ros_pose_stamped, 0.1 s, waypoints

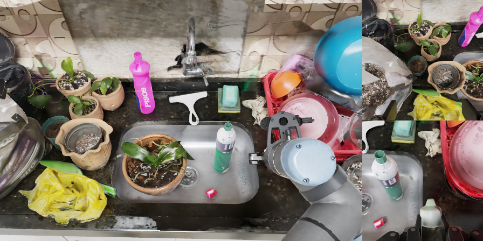R 408 -256 290, 54 -7 -84, 1 -100 9, 27. L 379 367 558, 49 1 -87, -2 -100 -2, 88. Camera -2 -45 948, 63 4 -78, 3 -100 -3
right_pose: {position: {x: 0.4083, y: -0.2555, z: 0.2903}, orientation: {x: 0.958, y: 0.017, z: 0.283, w: 0.043}}
right_gripper: {position: 0.0273}
left_pose: {position: {x: 0.3794, y: 0.3666, z: 0.5582}, orientation: {x: -0.967, y: 0.014, z: -0.254, w: 0.008}}
left_gripper: {position: 0.0876}

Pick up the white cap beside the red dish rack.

right_pose: {position: {x: 0.4120, y: -0.1985, z: 0.3588}, orientation: {x: 0.930, y: 0.036, z: 0.363, w: 0.050}}
right_gripper: {position: 0.0000}
